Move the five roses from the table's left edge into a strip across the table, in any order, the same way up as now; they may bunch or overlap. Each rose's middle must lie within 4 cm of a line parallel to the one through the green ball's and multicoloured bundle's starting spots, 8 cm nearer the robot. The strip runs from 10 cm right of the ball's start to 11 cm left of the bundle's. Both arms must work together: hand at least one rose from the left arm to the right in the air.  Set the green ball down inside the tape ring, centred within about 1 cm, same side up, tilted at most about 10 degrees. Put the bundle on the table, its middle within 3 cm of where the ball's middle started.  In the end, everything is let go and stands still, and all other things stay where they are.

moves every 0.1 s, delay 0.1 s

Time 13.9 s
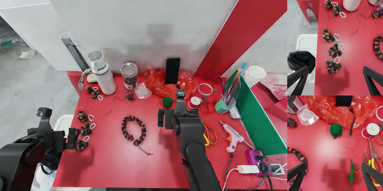C560 R533625299500582557600500500099e562607202 L428621280500584555600500499099e421587176

B520496500
B520496501
B520497501
B520497501
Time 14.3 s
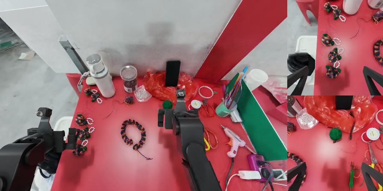C560 R533625304500582557600500500099e562606207 L428621285500584555600500499099e421587181

B515497501
B510498500
B505498500
hold
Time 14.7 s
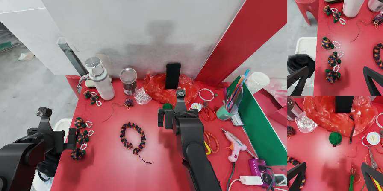C560 R532624303501582557600500499099e559606205 L426620284500584555600500499099e419586180

hold
hold
R499507502501501500495 L499504495500501500495
R499512504503502500495 L497508491500502500495
R497530506506504500492 L492523473497505500492
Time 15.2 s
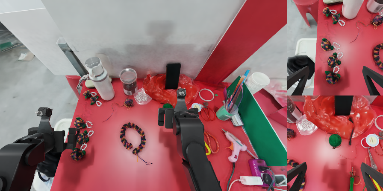C560 R532623305502579562600500497094e559606205 L427619284502582557600500496094e417584177

R496547507508506500492e501500498 L488536459495508501492
R494561504504507499492e500501503 L484546448492509502492
R492562505504504497492 L484546448493510501492
R496550506501502498493 L484545454493509501492
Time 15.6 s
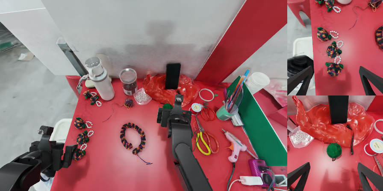C560 R532638311509566575599501487082e559606206 L424632269511583555598500480081e413574169

R497535506497501499500 L484545457493507501495
R499520509 L490536474495504501500
R500516508e507503517 L496528484495501501500
R500513504e510502515 L502519497
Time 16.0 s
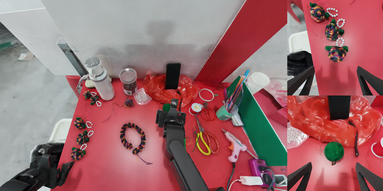C560 R532646314510567574599502484079e559606210 L420645259512586550597501474077e409569167

R498509502499498498500 L503515502
R500510498 L503510506
R498509496 L503507504
R498507497e506501504 L502506501
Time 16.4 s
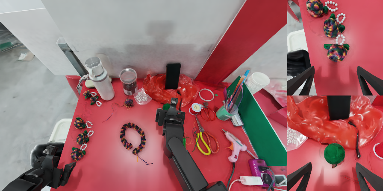C560 R532647315510566574599501485079e561607213 L420648260512586549596501474077e409570168

R498507497e506501504 L502505501
R499506499 L502503502
R501505498 L503503502
R501503499 L503503502
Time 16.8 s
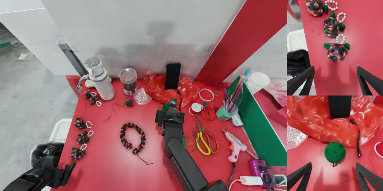C560 R531648315510567573599501486079e561607214 L420648260512586549596501474077e409570168

R500502499 L502503501
R501502499 L501502499
hold
hold
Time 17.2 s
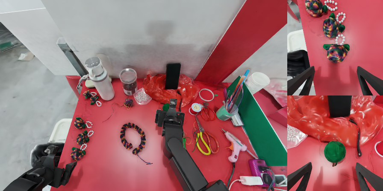C560 R531649314510567573599500486079e562607214 L420649260513586549596501474077e409571169

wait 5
R500503503 L501504501
R501506505 L502508502
R502513512 L503517507
R504519517 L504523511
R506522520e503501525 L504526513
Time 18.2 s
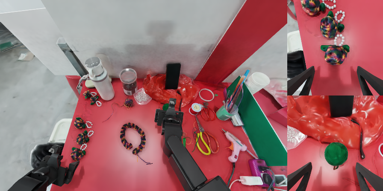C560 R531653319509567574599501487079e562607218 L421654263513586549596501473077e410574172

R506522520e503501526 L503526513
R505516515500499498495 L501520509499500499495
R503513507499500499495 L500513506499500500495
R502508501499500500492 L499506501499500500492
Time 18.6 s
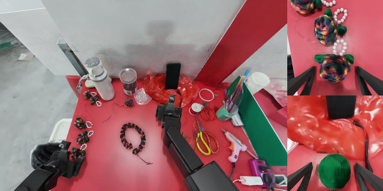C560 R533658325510567574599500486074e563607225 L422662267513586548596501473072e411580177

R500503500499500500492 L500502500500500500492
R500500501500501500492 L499500501500500500492
R500499502500501500492 L500500501500500500492
R500499501500500500492 L500500501500500500492
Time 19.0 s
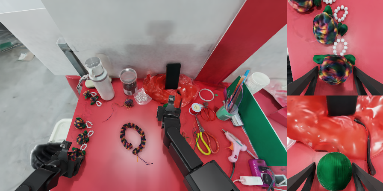C560 R533660325510567573599500486061e563607226 L422662267513587548596501473059e411580177

R500499501500500500492 L500500501500500500492
R500499501500501500492 L500499502500500500492
R500499501500501500492 L500500501500500500492
R501500501500500500492 L499499501501500500492
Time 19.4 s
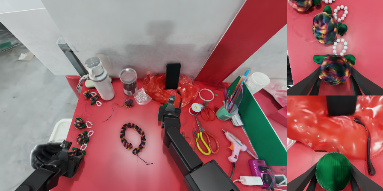C560 R533660325510568573599500486049e563607226 L423662267513587548596501473046e411580178

R501500501501500500492 L499500500500500500492
R501500500501500500495 L499500500500500500492
R500501499500500500495 L500500500500500500492
R500501499500500500506 L499500500500500500492
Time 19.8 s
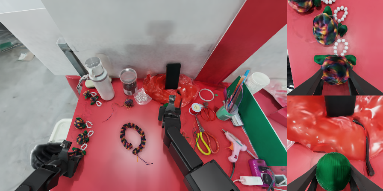C560 R533659325510567573599500486048e563607226 L423662267513587548596501473039e411580178

L500500500500500500495
R500497498500500500507 L499497499500500500507
R500493497 L500494499
R501482497500501500500 L500486497
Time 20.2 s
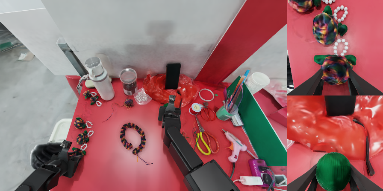C560 R533659325511568572599500486048e563607226 L423662267513587548596500473039e411580177

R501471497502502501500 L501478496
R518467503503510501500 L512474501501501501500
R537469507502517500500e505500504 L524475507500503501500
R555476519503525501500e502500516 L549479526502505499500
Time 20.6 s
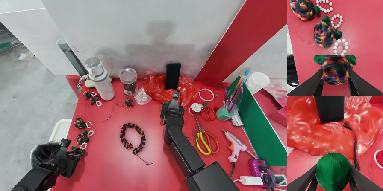C560 R541651324522569569596499471046e563607227 L426654268513587547596501471039e414581178

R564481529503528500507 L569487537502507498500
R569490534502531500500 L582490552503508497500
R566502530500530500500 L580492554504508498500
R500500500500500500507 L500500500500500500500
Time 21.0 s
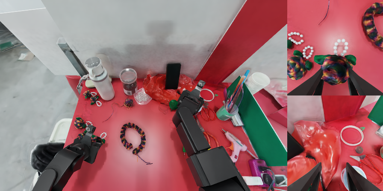C560 R571644336550566556574500433043e563607235 L454651284517587546592502462039e421590185

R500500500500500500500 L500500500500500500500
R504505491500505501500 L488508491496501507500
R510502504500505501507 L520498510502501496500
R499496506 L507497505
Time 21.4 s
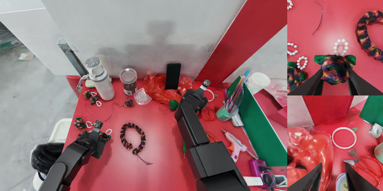C560 R571644335551565556574500433040e562606238 L454651284517587546592502461039e423593188

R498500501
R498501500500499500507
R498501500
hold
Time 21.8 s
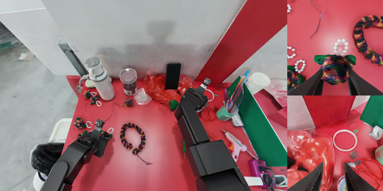C560 R571644336551565556574500433036e562606238 L454651284517587546592502461039e424594189

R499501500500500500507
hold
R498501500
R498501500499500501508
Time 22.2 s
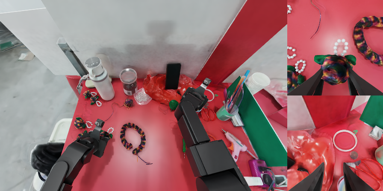C560 R571644336551565556574500433033e562606238 L454651284517587546592502461039e424594189

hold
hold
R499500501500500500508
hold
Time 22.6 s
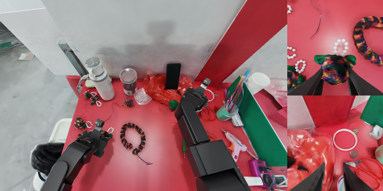C560 R571644335551566556574500433031e562606238 L454651284517587546592502461039e424594189

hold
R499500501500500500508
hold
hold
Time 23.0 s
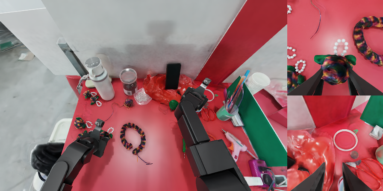C560 R571644336551566556574500433029e562606239 L454651284517587546592502461039e424594189

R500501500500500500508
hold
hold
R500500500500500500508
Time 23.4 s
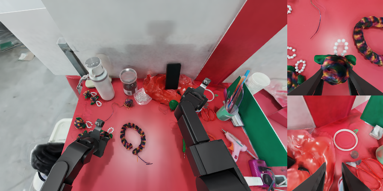C560 R571644336551566556574500433027e562606239 L454651284517587546592502461039e424594189

hold
R495500497500496500540 L507500504
R491499494499493501540 L514500508500501500500
R477497483496483503538 L539500522500504499500
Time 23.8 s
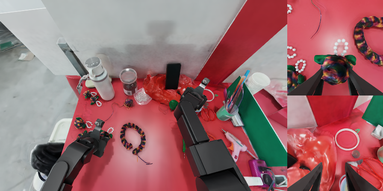C560 R567645336547568557577501436059e564606236 L456651284517588545592502462039e426596192

R467496472494474504518 L557500537501506499500
R466492467494470502507 L570499546502507497500
R464489468493469502500 L570503542500507498500
R464488476495471502500 L564511536499507499500
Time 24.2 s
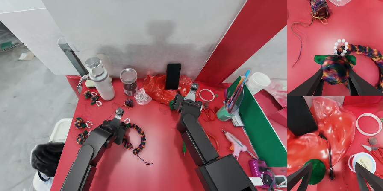C560 R551645325517578560596500473076e572606229 L480650299522586545589502454039e438603205

R465493479495474502500 L560515533499506499500
R480500487497484500500 L537522520498504500500
R493504496499493500500 L519524508498503500500
R500508501 L503526499498501502500
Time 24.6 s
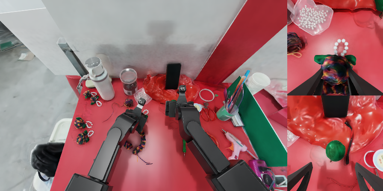C560 R540644321500581559600502498076e579604227 L497655309527586544586499449039e447607218

R503510503 L499525498e492500510
R505510503 L501517500e491500511
R504506502 L499511501499502502500
R503503501 L498506502500501501525
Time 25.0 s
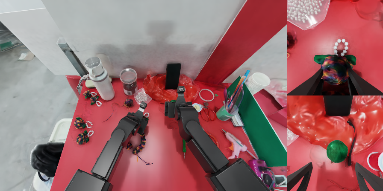C560 R540647322500581558600501499076e579604228 L496662308525587543587500450039e446607220

R503502500 L499503502500501501525
R503501500 L499502502500501501515
R503501500 L499502502
R503501500 L499502502
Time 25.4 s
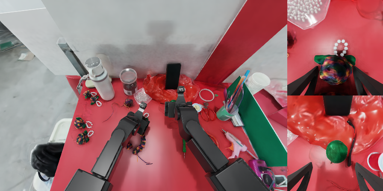C560 R540647321500581558600501499076e579604228 L497662308526586544586500450062e446607220

R503500500 L498502502
R502500500
R502500500
R502500500
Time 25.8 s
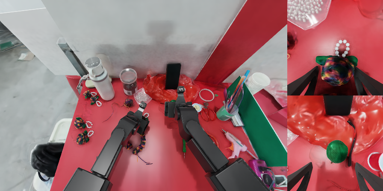C560 R540647321500581558600501499076e579604228 L496662309525586543586500449062e445607221

R502500500 L500497498
L498494497
L494485492
L492477487501501499500
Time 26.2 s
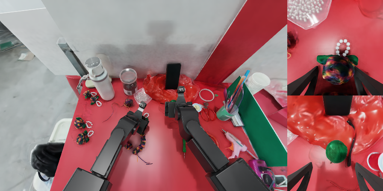C560 R540648321500581558600501499076e580604228 L495660309525587543586501449062e443606219

L476473479502505498500
L461474473503508498500
L432479475506512499514
L422483475507516497514
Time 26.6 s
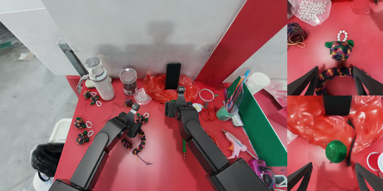C560 R540648321500581558600501499077e580604228 L484649300538583542577497436069e426600214

L410491476506518499508
L412495475505519497500e414444495
L412499476504519497500
L410505473501519498500
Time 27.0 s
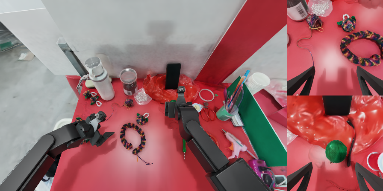C560 R540648321500581558600501499077e580604228 L452643293558573537553501415076e394581213

L412506474501517498500
L415505477500516497500
L435506483499512498500
L453508491499508500500
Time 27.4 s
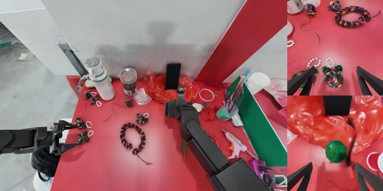C560 R540648321500581558600501499077e580604228 L421643284570568522530501404076e378563219

L482511495499505499500
L496514497498501500500
L504512500
L509512500
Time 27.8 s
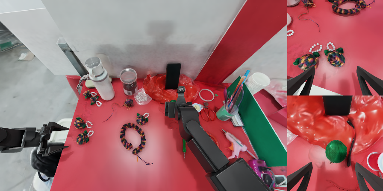C560 R540648321500581558600501499077e580604228 L415646283571568518525500403076e376559223

L509510500
L506507500
L504504500
L504503500
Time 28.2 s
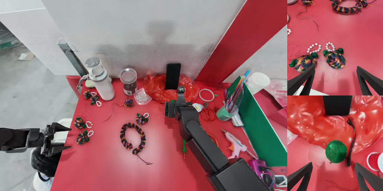C560 R540648321500581558600501499077e580604228 L417648283571568518525500403076e377561224

L504503500
L504503500
L505503499
L504502500
L502501499
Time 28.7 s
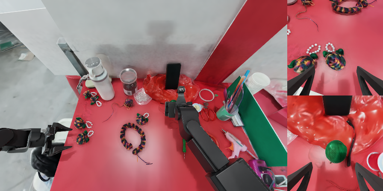C560 R540648321500581558600501499077e580604228 L418649283572567518525500403076e377562224

hold
hold
R500501501499502501500
R501501501499504502500
R500498502495514509500
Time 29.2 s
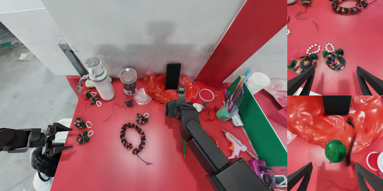C560 R542648322501582558600501497077e578605228 L418649283572567518525500403076e377562224

R501498502490522515500
R496494507489530522500
R497493510488536525500
R500493510486538525500
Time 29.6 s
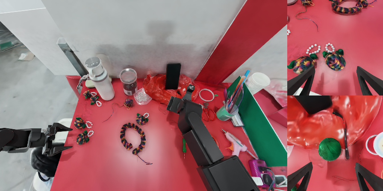C560 R544647322498591542585524453077e568606231 L418649283572567518525500403076e377562224

R500496508485537525500
R500497509485536525500
R500498508485536525500e479495531
R499499507487531521500e487495528
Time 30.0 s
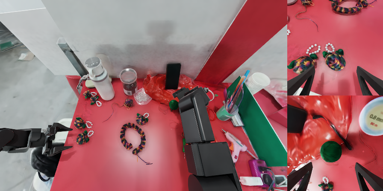C560 R545645324481594527535532412077e555606240 L418649283572567518525500403076e377562224

R501499506489525516500
R495501502492516512500
R492502502496507507500
R492502500498502504500
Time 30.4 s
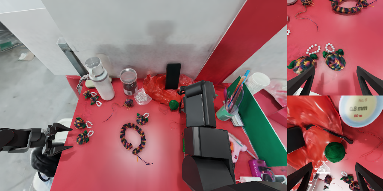C560 R547644325473593524507526404077e552605247 L418649283572567518525500403076e377562224

R493502499
R493501500
R493501500
R493501500
R494501501
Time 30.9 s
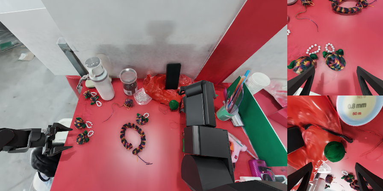C560 R547644325472593523506526403077e552604247 L418649283572567518525500403076e377562224

R497500501
hold
hold
hold
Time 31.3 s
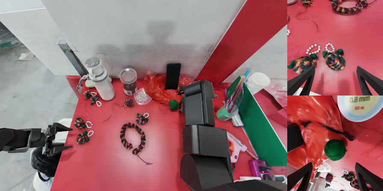C560 R546644325471593523506525403077e550604247 L418649283572567518525500403076e377562224

R499505500501498497496
R497508500503497495500
R490518500503495495500
R488527499503494494500
R489535495499497497500
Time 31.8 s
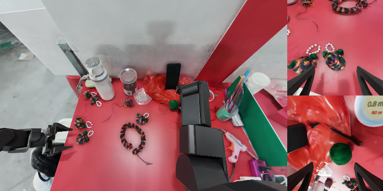C560 R545648330480593529515532407073e547604247 L418649283572567518525500403076e377562224

R490536494
R495527497497501500495e507501500
R496517498498500501495e513502502
R505506501500497497492
